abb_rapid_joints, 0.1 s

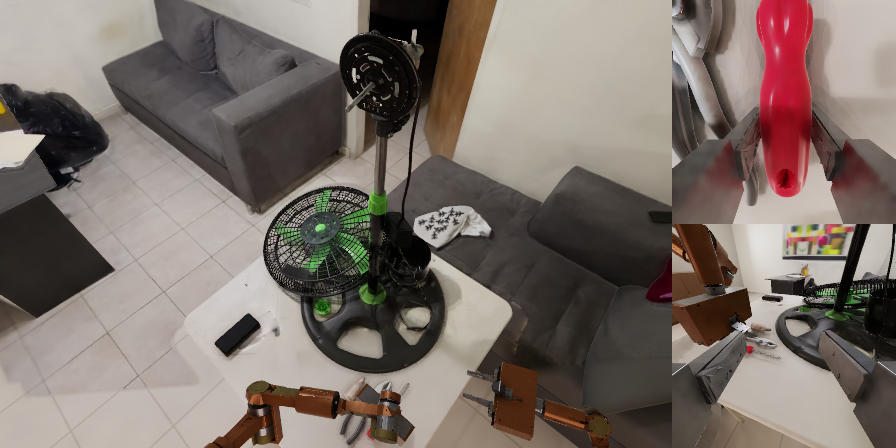R joints 125 -60 -70 -107 101 71 -59, 598 -272 177, 30 93 -21, 95 -30 1, 50. L joints -3 102 -22 -81 -52 106 -60, 518 -51 16, 0 1 -100, -60 -80 0, 28. Base. Head 0 60. Camera 297 35 1187, 63 7 -78, 9 -100 -2
T_ROB_R: MoveAbsJ [125.3,-60.2,-69.7,-106.9,100.9,71.0,-59.3], vmax, fine, tool0;
T_ROB_R: g_MoveTo 50.4;
T_ROB_L: MoveAbsJ [-3.0,102.0,-21.7,-80.6,-51.5,106.1,-59.9], vmax, fine, tool0;
T_ROB_L: g_MoveTo 28.3;
Set_base [0.0,0.0,0.0];
Set_head [0.0,60.2];

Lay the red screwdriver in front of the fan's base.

T_ROB_R: g_MoveTo 50.7;
T_ROB_L: g_MoveTo 21.9;
